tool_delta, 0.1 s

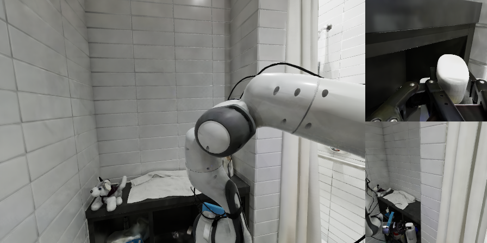R 225 523 684, 55 3 84, 84 -3 -55, 38. Camera 721, 0 10 100, 100 3 0

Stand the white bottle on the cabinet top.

R534526440499505502462
